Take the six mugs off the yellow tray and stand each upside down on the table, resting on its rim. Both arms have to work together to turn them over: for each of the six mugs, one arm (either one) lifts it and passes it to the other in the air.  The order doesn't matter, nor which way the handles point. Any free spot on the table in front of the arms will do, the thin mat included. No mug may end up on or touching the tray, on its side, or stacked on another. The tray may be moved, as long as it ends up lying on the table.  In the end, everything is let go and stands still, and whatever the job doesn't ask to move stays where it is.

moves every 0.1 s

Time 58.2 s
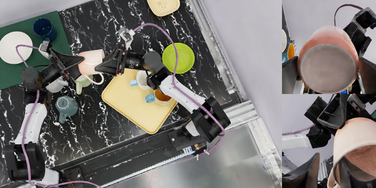C577 R458745329401486509495575567029 L447757337581502559500400504086

R517528493497493484500 L502503496500503501490
R531539492500491476500 L500511492498504506490
R541548488501489469500 L498518488497505511490
R539558484505488463500 L495526477498508519490
R534566482508488459500 L493526467501510525490
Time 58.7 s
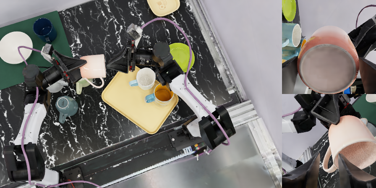C577 R469750332400504509509565575029 L446766334581516557511401511086

R524574477509487456500 L492523456505512532490
R522581474510487453500 L494521449509514536490
R527580472510486450500 L494523449510515539490
R531580472510486447500 L494527451510515540490
R541578471507486444500 L494530455509515540490
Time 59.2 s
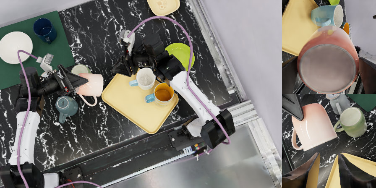C577 R473763332409540509525538589029 L441775320572547551554416501086

R551574471504487443500 L495530456509515540490
R562564472502489444500 L495528457508515540490
R568555473500490446500 L493526458509514539490
R568548475500491449500 L491529458507513539490
R566544477499492451500 L489534457505512539490
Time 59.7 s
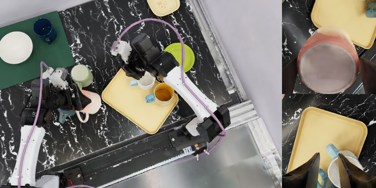C577 R488776333440578516533506594029 L440782305550573547586453482086

R557543477498493456500 L490537460504510538490
R549541477497493460500 L490537464505509537490
R539540476495494466500 L493535471505508532490
R532540475494494471500 L495532478505508529490
R526539473491495475500 L498529487504506523490
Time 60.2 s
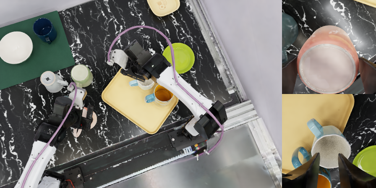C577 R496784334465591524529486595029 L439792291523586546594492468086

R524540470488495478500 L501528492504506519490
R522534470486495482500 L503523495502505512490
R522529470486496485500 L506520497502505507490
R521523471486496487500 L505513502502503503490
R521522471487496488500 L505510503502502502490
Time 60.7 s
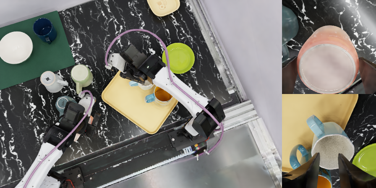C577 R497788333471593523527485595029 L440798287515589544592504461086

R520521471487496488500 L504508504
R520521471487496488500 L504507504
R520520472487496488500 L504507504
R520520472487497488500 L504507504
R520518474487497489500 L504507503
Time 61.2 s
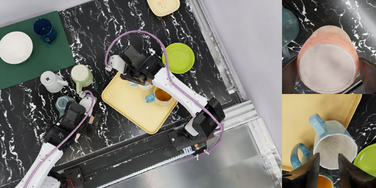C577 R498790331473594520525486596029 L441798288515588546592505461086

R519515477489498490500 L502507502
R516509481491499492500 L501505501
R512505485493499494500 L500502501
R508501489495500496500
R505500493496500498500
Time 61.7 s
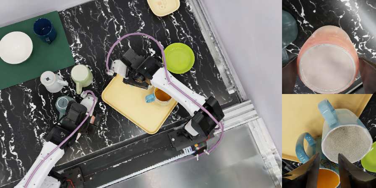C577 R502793326481597513523492597029 L441800288515588545592505460086

R502499496
hold
R499498501
R498498502
R498498503
R498498502
R498498502
R498498502
R498498502
R498498502
R498498502
R498498502
R498498502
R493505505503500503500 L502503502501500499490
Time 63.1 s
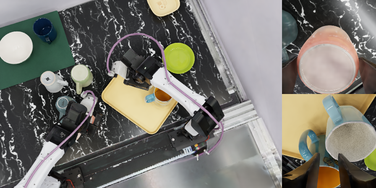C577 R503793325481598511522494597029 L441800288515588545592505460086

R488511508504500504500 L503507505502500498490
R488522507504500504500 L503512505
R492534503502500502500 L504517504
R499541498 L503522501
R501540497499501499500 L503522500
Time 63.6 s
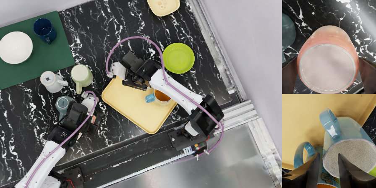C577 R500801326478597513522492597029 L442804289515588546592505460086

R503532497499501498500 L502519500501500499490
R504526496498501498500 L502516500500500499490
R504518496498501498500 L502511500
R506514495498501497500 L501508498
R505511495498501497472 L501505497500500499514
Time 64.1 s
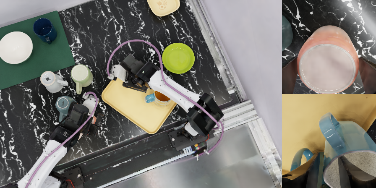C577 R500806326478597513522492597024 L442808289515588545592505460086

R505511495498501497472 L500504497
R506510495498501497483 L500504496
R508510496498501496494 L500504496
R508508496498501497494 L499505492497500500500
R507506496499501497494 L499505490496500500500
R504498497501498500494 L501497485494501496500
R501490498504496503494 L504489480491502493500
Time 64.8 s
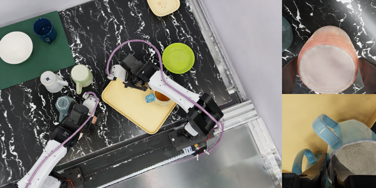C577 R500806326478597512522493597007 L442808289515588545592505460088

R493473500510492510494 L509470486490501482500
R484456502516487517494 L514451494491500472500
R469438506523483526494 L515440512493496463500
R455426511529480534494 L516439521494495458500
R447429513531478537494 L515447527492494456500
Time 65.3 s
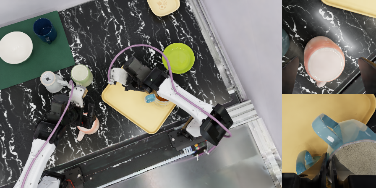C577 R493793325458588523511480597007 L443789296540579547590475465088

R443434512531477537494 L514457530490494456500
R446440510531476537494 L512462534489494456500
R449440508532475538494 L511459538491494455500
R454435506534475541494 L507452544494494455500
R456427505537474543494 L503447548495494455500
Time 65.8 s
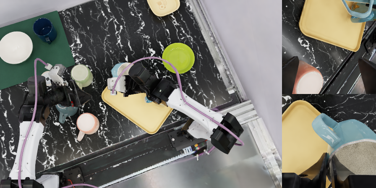C577 R480786325428564525497461592007 L442777313565558548573434481088

R458420504539474545494 L497442552497494455500
R461415504540474546494 L492439555497495456500
R466412503542475547494 L488438555498495457500
R471410501543475547494 L484437554499495458500
R476410497544475547494 L486446543499495461500
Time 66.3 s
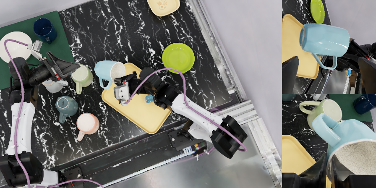C577 R470778324406529516494438578007 L436762336577525558536407491088

R480411495544476546494 L488454533499496465500
R483421495541479542494 L493467519498498470500
R488432495538481538494 L496481509497499475500
R492442496533485532494 L498497501494500480500
R495447497529488528494 L499509498491500485500
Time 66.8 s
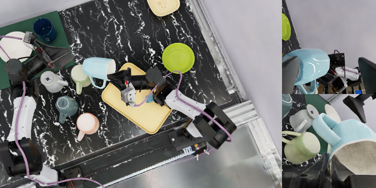C577 R463771325400498499501422563007 L435752344578501563507400493088

R497454499523492523494 L499513497491501490500
R499463501518496518494 L499514497492501495500
R502466502515498515494 L499514497494501497500
R504466501514500513494 L499514497494501498500
R505464501514501512494 L499514497494501498500
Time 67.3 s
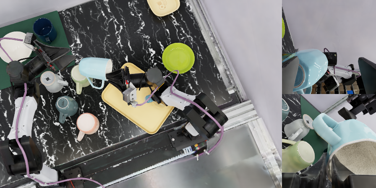C577 R461770324401490491503419558007 L435753344578499562502400495088

R505465501513501511494 L499514496494501498500
R505467501512502511494 L499514497494501498500
R505467502512502511494 L499514497494501498500
R504468502512502510494 L499513497495501498500
R504471501510502509494 L498509498497501499500
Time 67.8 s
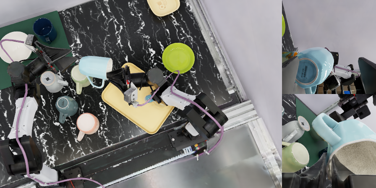C577 R462767325401487491506417555007 L435755343578500562501400500088

R503476500509501507494 L498505499
R502479499507501506494 L498501500
R501486500505501504494
R500493501503501502494
R499498502
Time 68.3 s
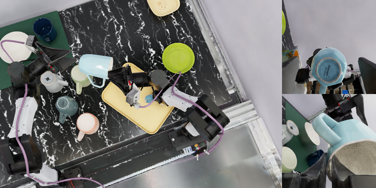C577 R463761324402481490512413548007 L434757343579501562500400501088

R498501503
R498501502
R498501502
R498501502
R498501502
R498501502
R499502502
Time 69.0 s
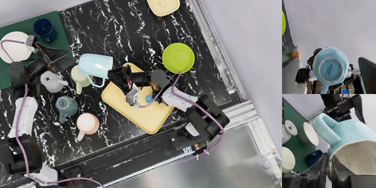C577 R463760324402481491512413547007 L434757343579501562500400501088

R499503502
R499504501
R499503500
R499502500
hold
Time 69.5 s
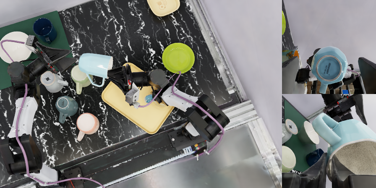C577 R463761325402482491512413548007 L434757343579501562500400501088

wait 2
L506495507518495511500
L512492515537491522500
L525491515531491518500
L536491513519494510500
L545495500507503503500
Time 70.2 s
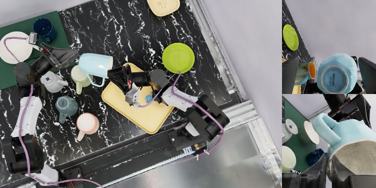C577 R463761325402482491512413548007 L440755346576497565515404478088

L546499488501510501500
L535502476500517502500
L526505466498523502500
L514505471498519502500
L508504479498514502500
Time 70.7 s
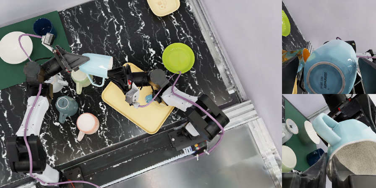C577 R463761325402482492512413549007 L451756339586498550512404475088

L504503488498508501500
L503503494498504501500
L502502497
L501502498
L501502499
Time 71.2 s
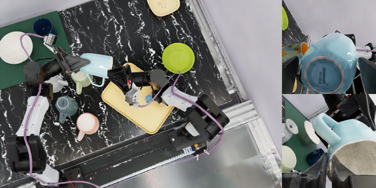C577 R463761325402482492512413548007 L451756337589498546511404475088

hold
hold
hold
hold
L501498499
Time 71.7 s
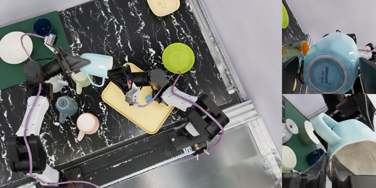C577 R463761325402482492512413549007 L451757337589500546511403477088

L501498499
L498495510502493499500
L496493521503486498500
L493490529504480498500
L491488534505476497500
L484490525505482499500
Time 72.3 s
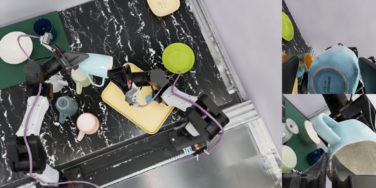C577 R462761325402482492512414549007 L449756344581499559514403478088

L480492513505490500500
L474496500501498499500
L467499492497503498500
L463499492486502491500
L466499493475501483500
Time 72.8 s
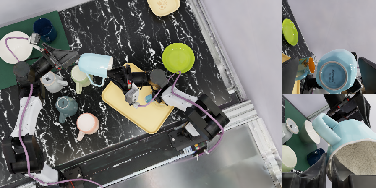C577 R462761325402482492512413549007 L438756345578499563513402483088

L480499494477501484500
L492499495483502488500
L500499496490502493500
L502500497494502496500
L501499498496501497500
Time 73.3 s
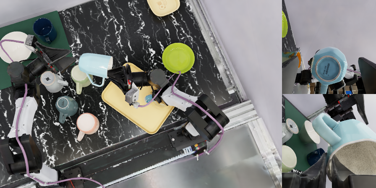C577 R462761325402482492512413549007 L434757344578501562502400499088

L501499498497501498500
hold
hold
hold
hold
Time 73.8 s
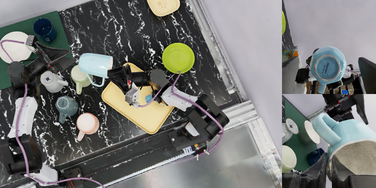C577 R463761325402482492512413549007 L434757343579501562500400501088

hold
L501491500510502499500
L501483500519504499500
L501485503524506498500
L500492507524507497500
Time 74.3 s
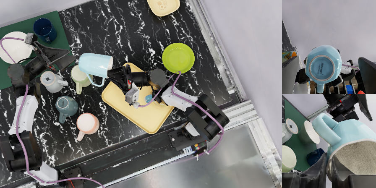C577 R463761325402482492512413549007 L435754344581492558498401489088

L498502511516505497500
L497507512509503497500
L498502507506501498500
L498498504505500499500
L498498502504499500500
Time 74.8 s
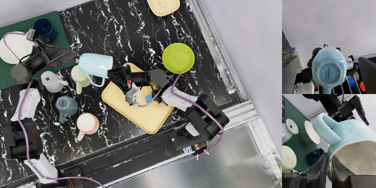C577 R463761325402482492512413549007 L434755347583485554495402481088

L498500502503499500500
L498501503
L498501503
L498502503
L498503503
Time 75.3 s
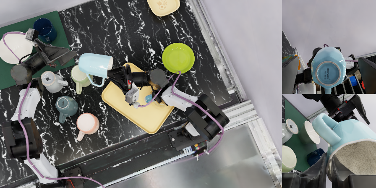C577 R463761325402482491512413549007 L434755347583484553495402479088

L498503502
L499501502
L499500501
hold
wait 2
L507498504502498499500
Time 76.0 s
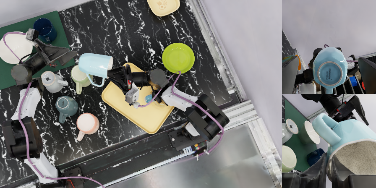C577 R463761325402482491512413549007 L434755347583484554495402479088

L515496506504497499500
L527496503503500499500
L538497499502503499500
L546500488502511501500
L546503479502516503500
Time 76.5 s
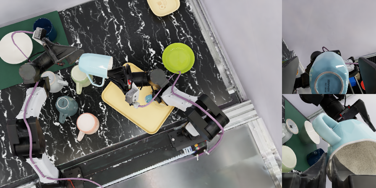C577 R463761325402482491512413549007 L443754348584481552492403477088

L534507470503520507500
L524510462503523509500
L514509469502519508500
L509507477501514506500
L507505485500509504500
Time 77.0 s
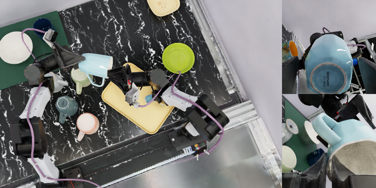C577 R463761325402482491512413549007 L449755340592486536494403475088

L506504490499507502500
L506503492499505502500
L505503493499504501500
L505503494499504501500
L504503495499503501500
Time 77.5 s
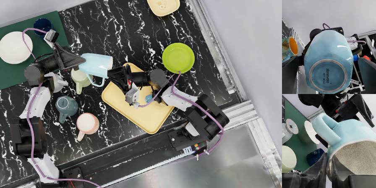C577 R463761325402482491512413549007 L450756338593487533495403475088

L504503497
L502502498
L502502499
L502502500
L502501500
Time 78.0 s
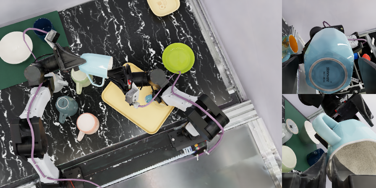C577 R463761325402482491512413549007 L450756338594487532495403476088

hold
hold
hold
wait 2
R501499500 L499501501499500500460
R501498500 L499501501499500500460
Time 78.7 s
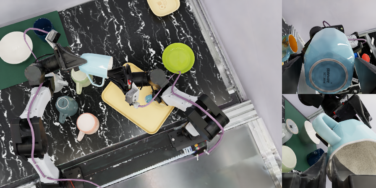C577 R463761325402482492512413549007 L450756338594487531495403476076

R500498500 L499500501500500500460
R500498499 L499500500500500500460
R500498500 L499500500500500500460
R500498500 L499500500500500500460
R500498500500500501522 L499500500
